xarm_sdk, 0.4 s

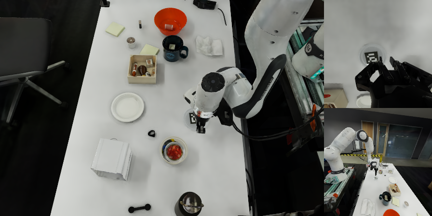R 477 196 44, 0 0 -100, 12 99 0, 34. Camera 659 591 1012, -3 -45 -89, -100 6 0
arm.set_servo_cartesian([476.9, 195.7, 44.2, 179.9, -0.3, 173.2])
arm.set_gripper_position(329)

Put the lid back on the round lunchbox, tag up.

arm.set_servo_cartesian([484.2, 199.8, 18.8, 179.9, -0.1, 173.0])
arm.set_gripper_position(323)
